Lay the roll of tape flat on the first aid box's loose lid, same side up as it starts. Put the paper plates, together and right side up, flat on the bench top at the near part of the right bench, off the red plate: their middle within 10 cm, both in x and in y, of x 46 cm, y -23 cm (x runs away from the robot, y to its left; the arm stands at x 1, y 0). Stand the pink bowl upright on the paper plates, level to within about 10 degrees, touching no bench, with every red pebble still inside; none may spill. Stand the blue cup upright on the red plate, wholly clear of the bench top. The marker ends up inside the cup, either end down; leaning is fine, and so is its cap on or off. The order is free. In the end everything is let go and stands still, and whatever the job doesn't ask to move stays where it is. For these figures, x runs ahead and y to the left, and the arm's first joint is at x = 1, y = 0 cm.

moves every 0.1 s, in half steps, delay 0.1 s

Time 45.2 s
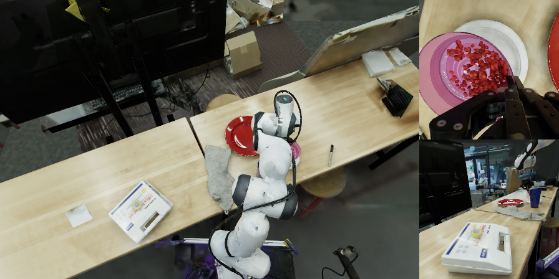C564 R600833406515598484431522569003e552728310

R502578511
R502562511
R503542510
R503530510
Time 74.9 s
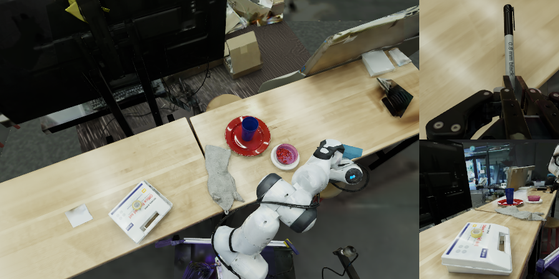C564 R671841389520582554594499466010e570733306

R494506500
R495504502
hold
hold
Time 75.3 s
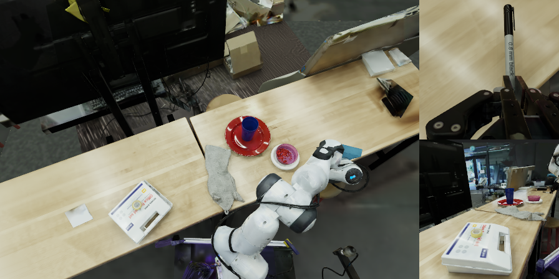C564 R670842388519582554594500467010e570733306

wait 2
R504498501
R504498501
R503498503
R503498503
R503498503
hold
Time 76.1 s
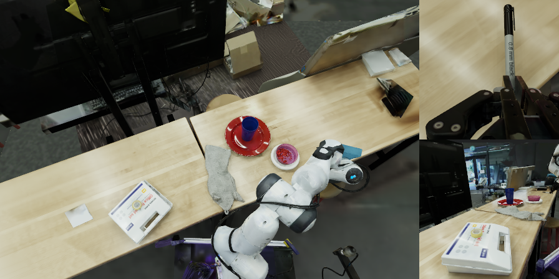C564 R670842389518582554594501467010e570733306

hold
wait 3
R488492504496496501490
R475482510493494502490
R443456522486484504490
